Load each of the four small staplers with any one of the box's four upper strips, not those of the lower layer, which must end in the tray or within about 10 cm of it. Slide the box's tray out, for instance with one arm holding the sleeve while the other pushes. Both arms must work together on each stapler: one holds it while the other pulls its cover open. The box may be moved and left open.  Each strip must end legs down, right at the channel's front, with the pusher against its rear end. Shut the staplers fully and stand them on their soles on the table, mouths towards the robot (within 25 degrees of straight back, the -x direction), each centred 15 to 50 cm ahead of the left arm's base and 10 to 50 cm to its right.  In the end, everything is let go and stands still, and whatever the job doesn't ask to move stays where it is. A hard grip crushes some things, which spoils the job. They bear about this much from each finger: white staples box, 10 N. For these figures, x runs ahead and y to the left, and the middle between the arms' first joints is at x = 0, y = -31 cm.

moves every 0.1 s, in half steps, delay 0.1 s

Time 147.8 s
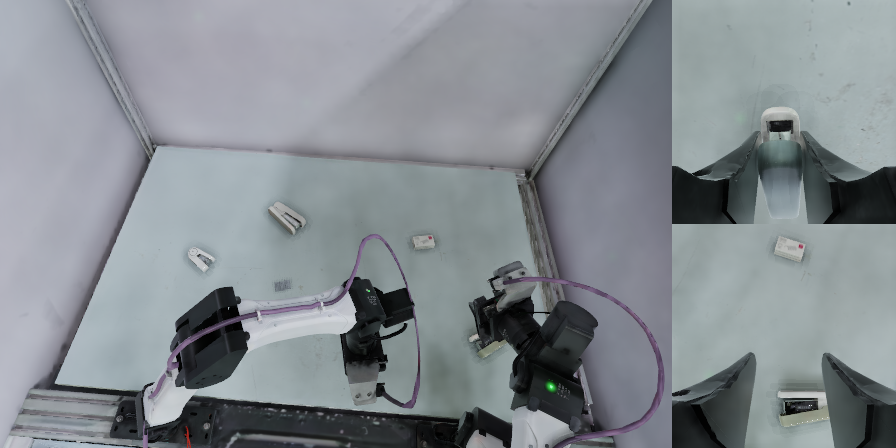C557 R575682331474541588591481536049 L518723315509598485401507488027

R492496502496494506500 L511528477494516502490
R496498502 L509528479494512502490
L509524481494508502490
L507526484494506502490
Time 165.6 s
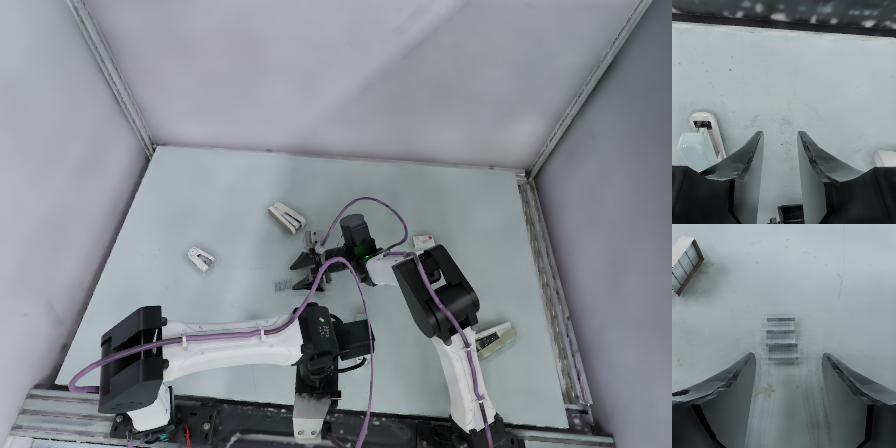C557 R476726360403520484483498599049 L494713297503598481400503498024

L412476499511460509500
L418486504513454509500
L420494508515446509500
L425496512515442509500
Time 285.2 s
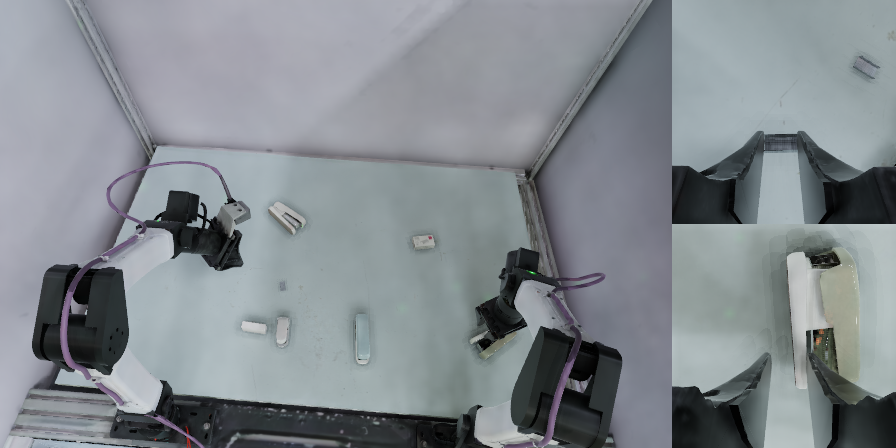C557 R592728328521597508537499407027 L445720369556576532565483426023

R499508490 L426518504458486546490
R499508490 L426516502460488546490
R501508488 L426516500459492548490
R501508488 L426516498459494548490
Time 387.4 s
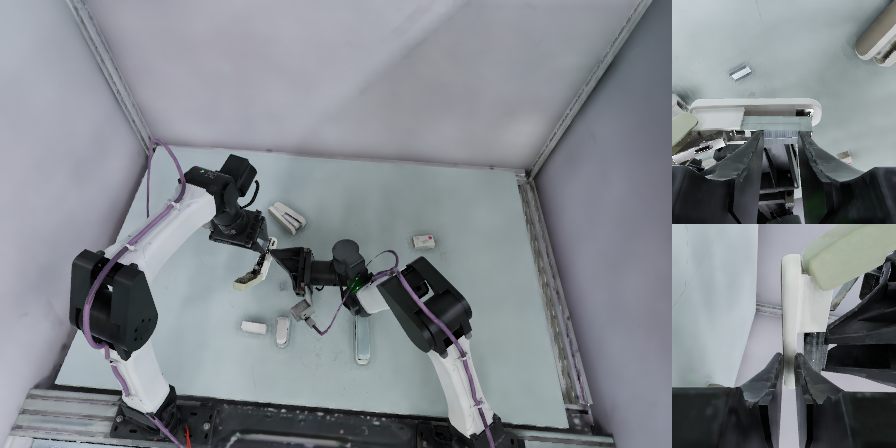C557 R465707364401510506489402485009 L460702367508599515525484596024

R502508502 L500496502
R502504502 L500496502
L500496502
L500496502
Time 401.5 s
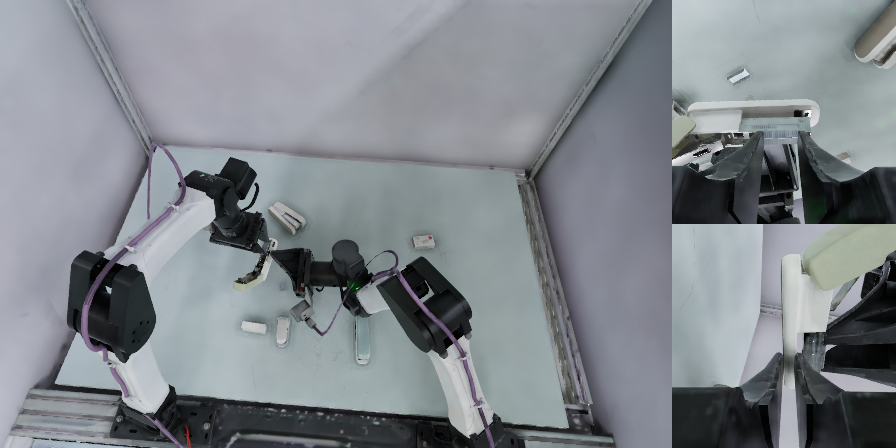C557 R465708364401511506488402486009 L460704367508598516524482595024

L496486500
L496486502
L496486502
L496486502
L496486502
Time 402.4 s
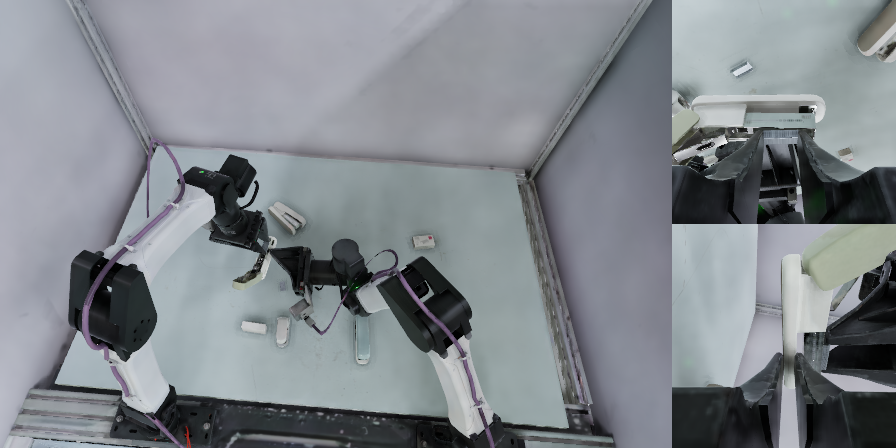C557 R465707364401510507489402484009 L461702366509599514525484595024

R502510498 L494498504
R502510498 L496498504
R502510498 L496498504
R502510498 L496498504
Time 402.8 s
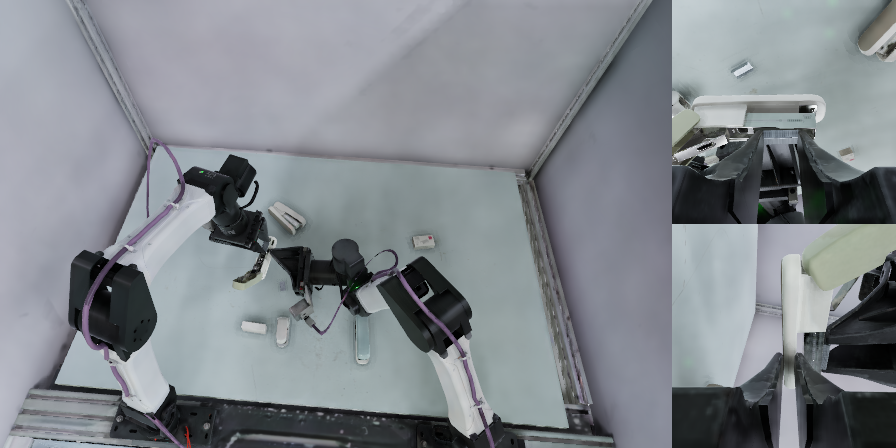C557 R465707364401510507489402484009 L461702366509599514526484595024

R502510498 L496498504
R502508498 L496498504
R502506498 L496498502
R502506498 L496498502
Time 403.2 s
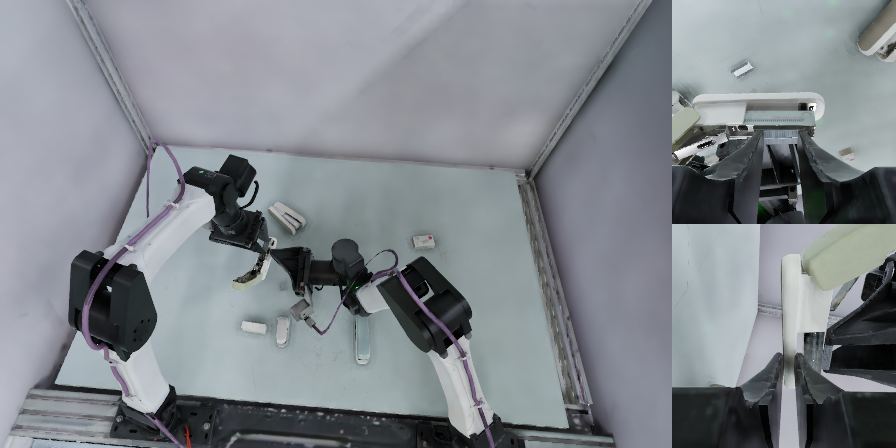C557 R465708364401510506489402485009 L461702366509599514526484595024

R502504498 L496498502
R502504498
R502504498
hold
hold
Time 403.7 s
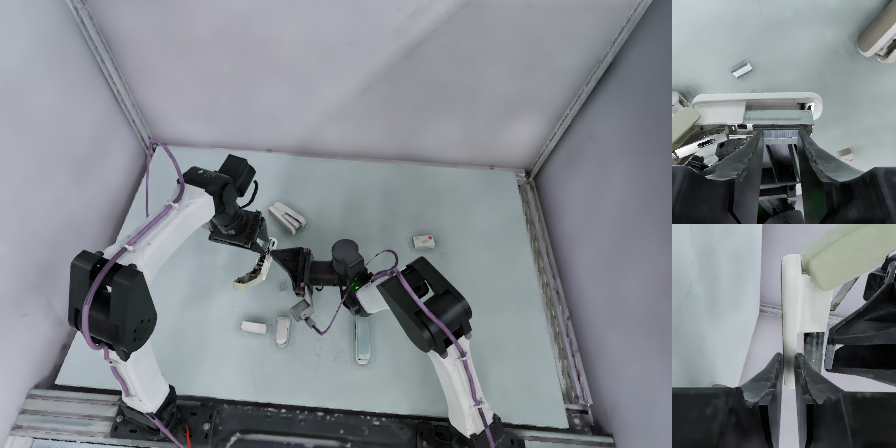C557 R465708364401511506488402486009 L461702366509599514525484595024

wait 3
L494498504504500502490
L490498507
L488498507
L488498507
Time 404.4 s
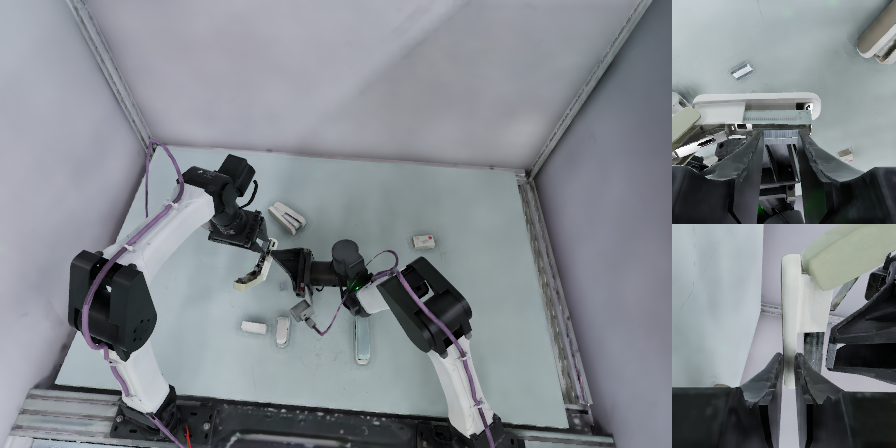C557 R465708364401511507488402486009 L460702366509599514525484595024

L496498504504500502490
L502500502
L506500502
L508502502
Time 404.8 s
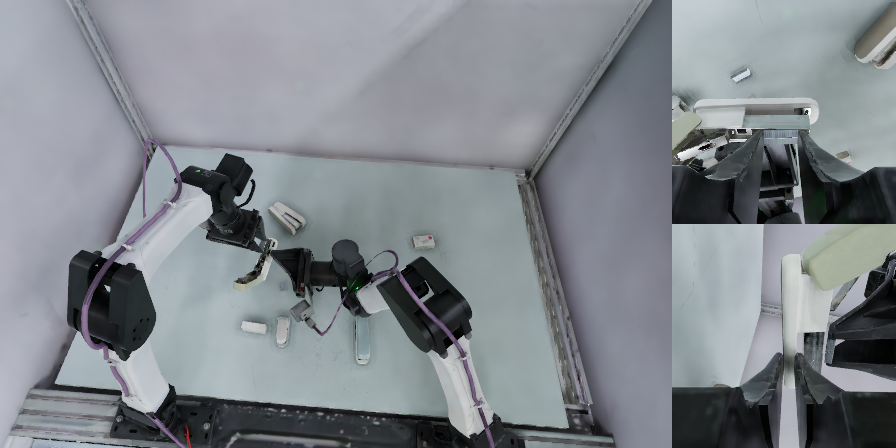C557 R465708364401511507488402486009 L459702367508599515524484596024

L508502502
L510504501
L510506499
L510506499
L508506500
L508508498
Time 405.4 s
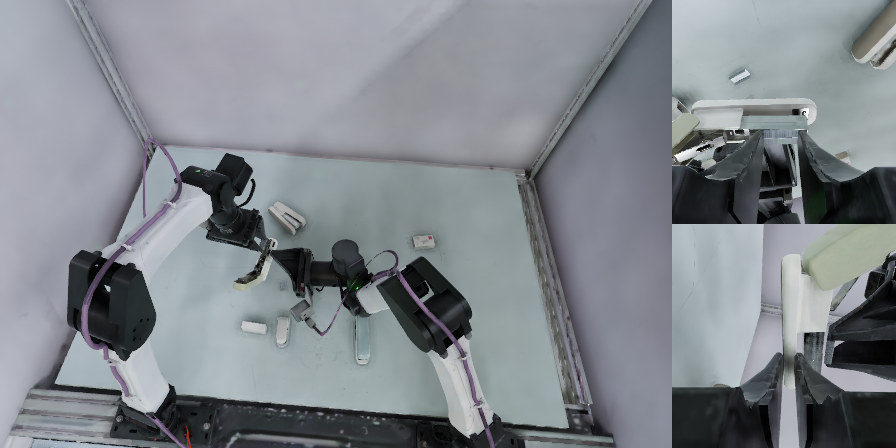C557 R465708364401511507488402486009 L459702367508598515524483595024

L508508498
L506508496
L506506494
L504502494
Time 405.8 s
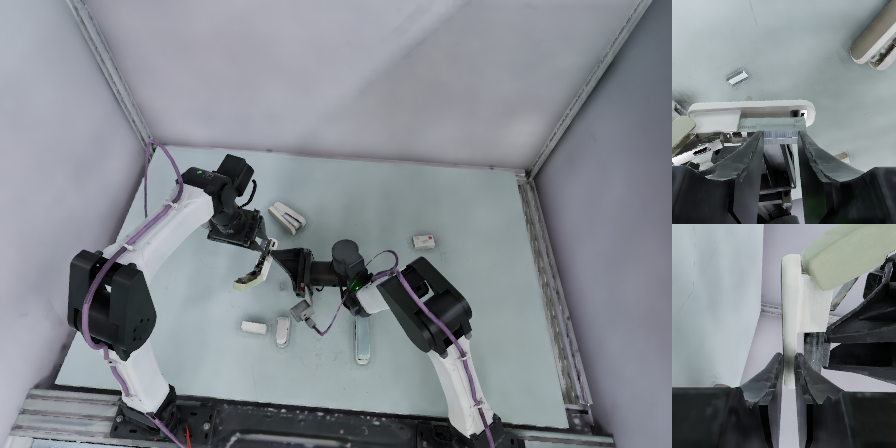C557 R465708364401511507488402486009 L459703368508598516525482595024

hold
hold
L500496500
L500496500
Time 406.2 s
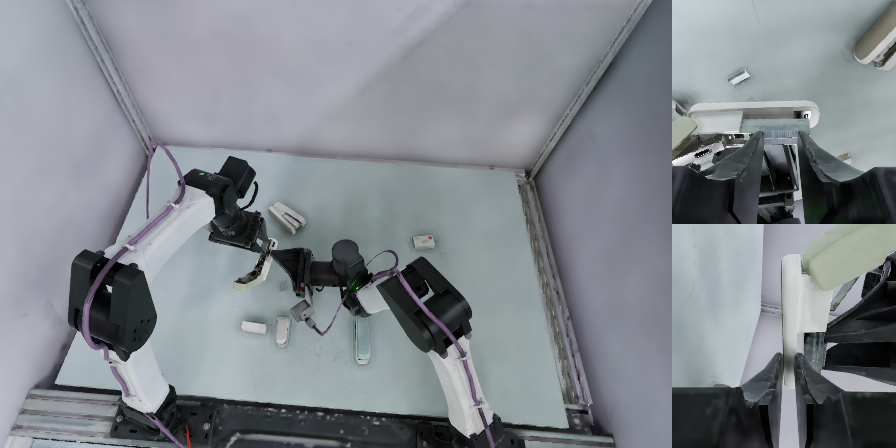C557 R465708364401511507488402486009 L460704367508598516525483595024

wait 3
L502498498
L504498498
L506498498
L508498498
L506498498
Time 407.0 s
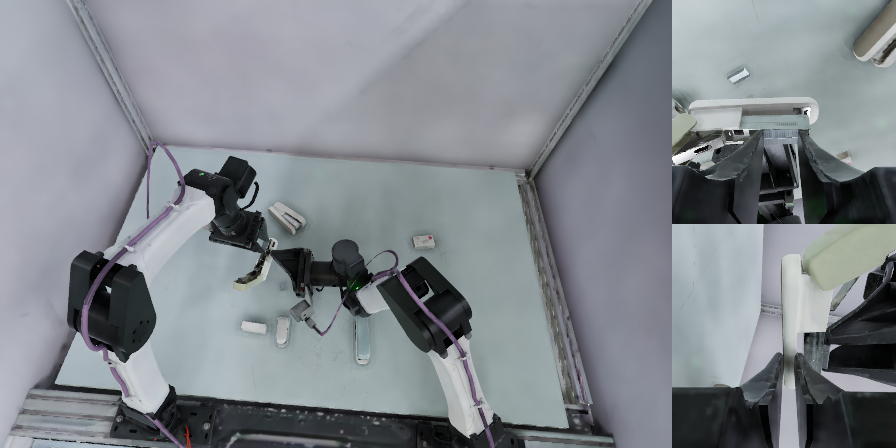C557 R465708364401511507488402486009 L460703367508598516525482595024

L506498498
hold
hold
hold
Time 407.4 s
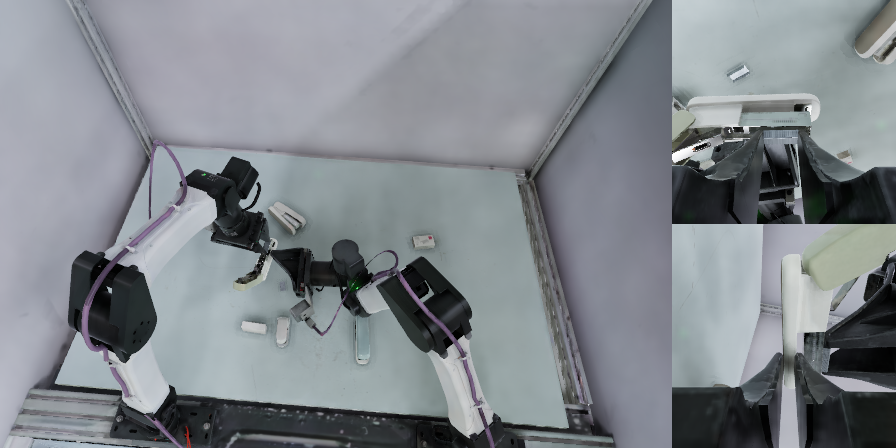C557 R465708364401511507488402486009 L461703367508598516525482595024

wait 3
L500500500
L500502502
hold
L502504502
L502506502
L500506502
L500508502
L500510502
L500510502
L500510502
L500510502
L500510502
L500510502
L500508500
L500508500
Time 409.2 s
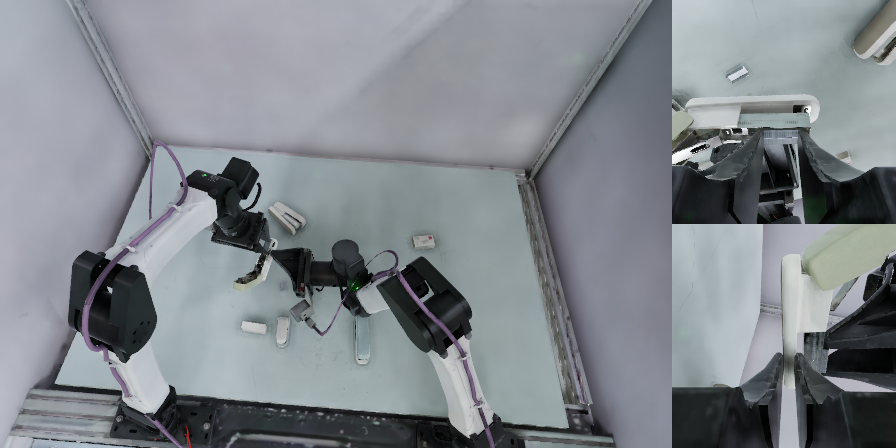C557 R465708364401511507488402486009 L461703367508598517525482595024

L500506500
L500504500
hold
hold
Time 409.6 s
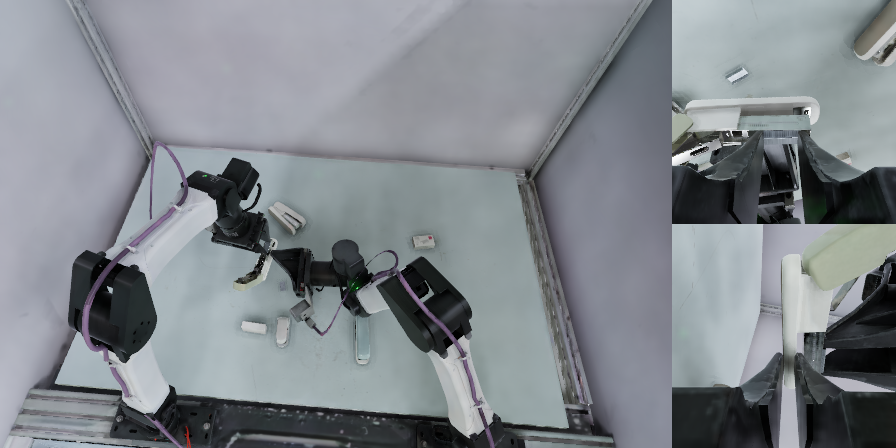C557 R465708364401511507488402486009 L461704367508598517525482595024

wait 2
L500502500498500500514
L500502500498500500508
L500504500498500500507
L500502500
L502502498
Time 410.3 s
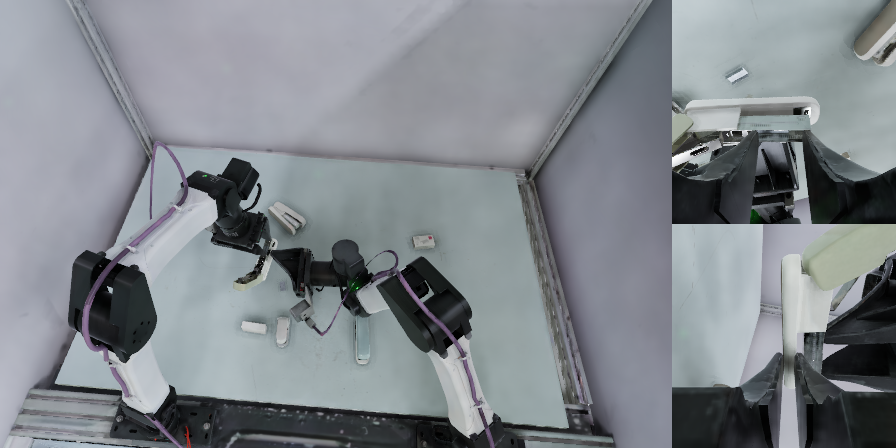C557 R465708364401511507488402486009 L461704367508598517525482595032

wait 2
L496490492496500500500
L493480484494500502500
L493466484
L495456488
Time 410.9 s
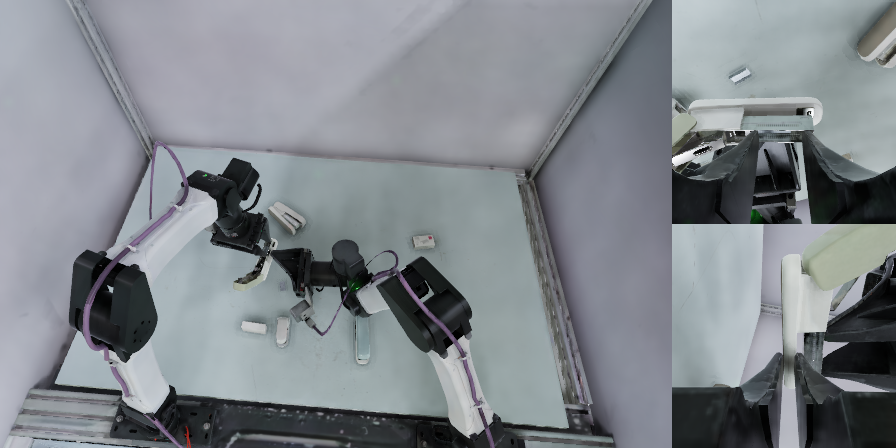C557 R465708364401511507488402486009 L461704366507599515525483595031

L496456492
L496462494
L495462490500500500524
L493460488500500500524
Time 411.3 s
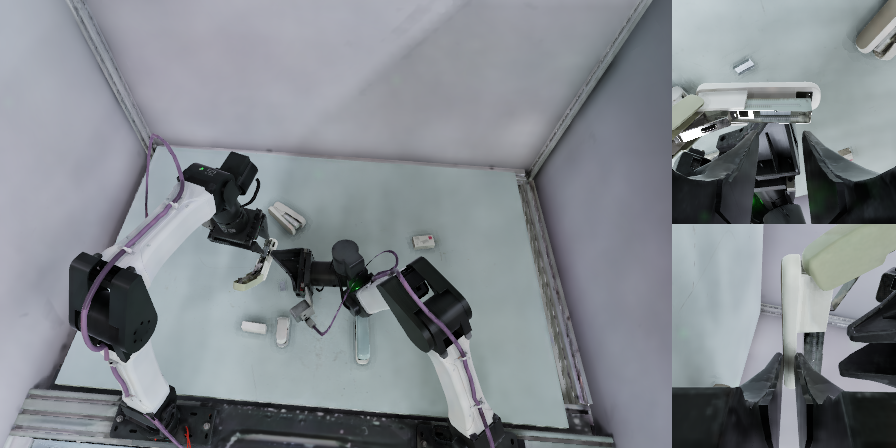C557 R465708364401511507488402486009 L461699365507599514525484596034

L495452488500500500518
L493444486
L493438482498504500500
L491436478496506502500
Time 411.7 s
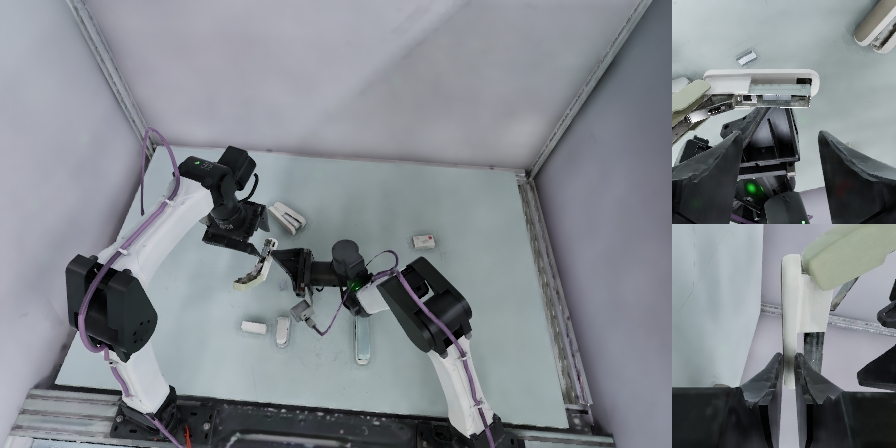C557 R465708364401511507488402486009 L460694365507599514525485596055

L493420476500516502500
L493410476502526504500
L493418474508538506500
L493428472512546507500
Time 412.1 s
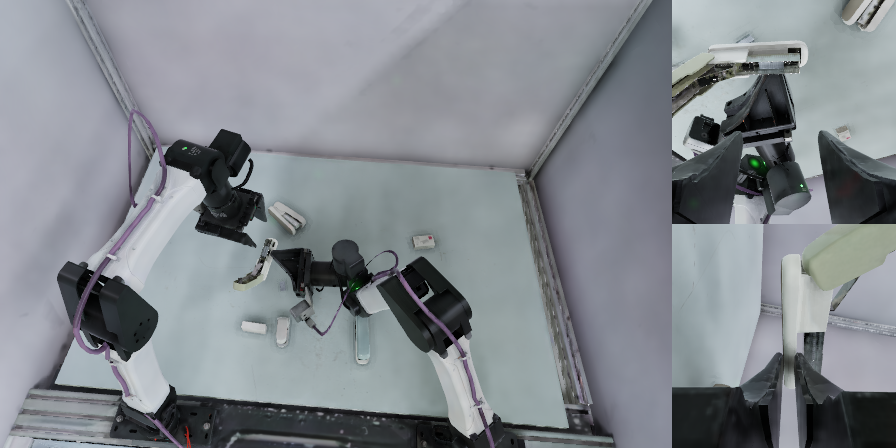C557 R465708364401511507488402486009 L460682364508598517530482594055

L490452462513554509500
L492460458515558511500
L492460454519562511500
L489456452521562509500
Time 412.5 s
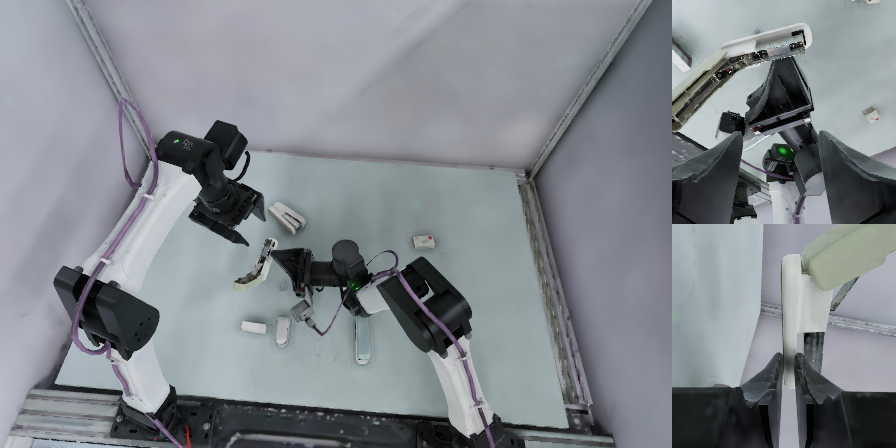C557 R465708364401511507488402486009 L459677361508598517550481585055

L485458449523562511500
L483466453521562513500
L486474455521562513500
L486478461523562515500
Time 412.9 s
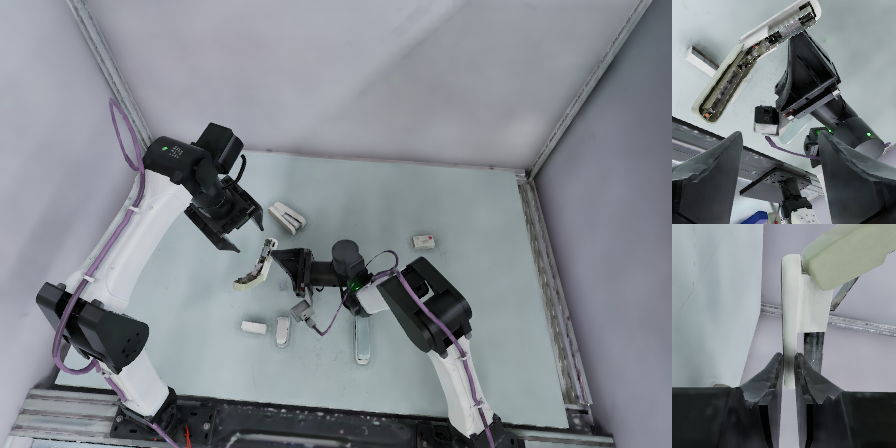C557 R465708364401511507488402486009 L459673354510597521572478566055

L486482463523562515500
L486482469527562515500
L489484473527562513500
L489490475529562512500
